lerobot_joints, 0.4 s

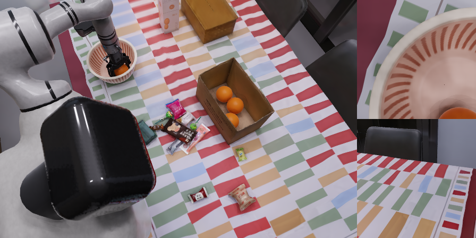R joints -3 111 -33 -76 -111 -89 99, 335 -401 150, 74 35 -57, 41 -91 -2, 62. L joints 14 -87 78 83 130 86 -269, 129 493 39, 0 0 -100, 93 38 0, 60. Camera 130 -93 829, 15 36 -92, 92 -38 0
{"right_j1.pos": -2.8, "right_j2.pos": 111.3, "right_j3.pos": -32.9, "right_j4.pos": -75.8, "right_j5.pos": -110.8, "right_j6.pos": -89.3, "right_j7.pos": 98.7, "right_grip.pos": 100, "left_j1.pos": 14.0, "left_j2.pos": -86.6, "left_j3.pos": 78.1, "left_j4.pos": 83.4, "left_j5.pos": 129.6, "left_j6.pos": 85.7, "left_j7.pos": -268.8, "left_grip.pos": 96}

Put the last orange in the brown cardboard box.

{"right_j1.pos": -2.8, "right_j2.pos": 111.3, "right_j3.pos": -32.9, "right_j4.pos": -75.8, "right_j5.pos": -110.8, "right_j6.pos": -89.3, "right_j7.pos": 98.7, "right_grip.pos": 100, "left_j1.pos": 13.2, "left_j2.pos": -83.0, "left_j3.pos": 75.7, "left_j4.pos": 86.0, "left_j5.pos": 126.5, "left_j6.pos": 90.4, "left_j7.pos": -270.1, "left_grip.pos": 31}
